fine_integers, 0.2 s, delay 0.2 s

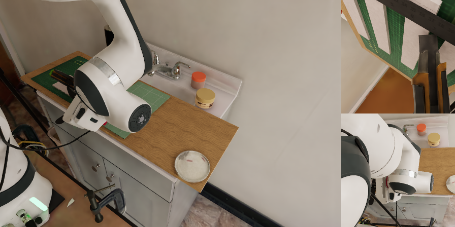R 291 107 99, 23 93 -28, -82 3 -57, 31. Camera -36 -420 533, 63 34 -70, 53 -85 7
29057,10696,9865,-15688,10385,4778,3129

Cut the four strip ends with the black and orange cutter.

29123,9742,9946,-15695,10381,4744,1234
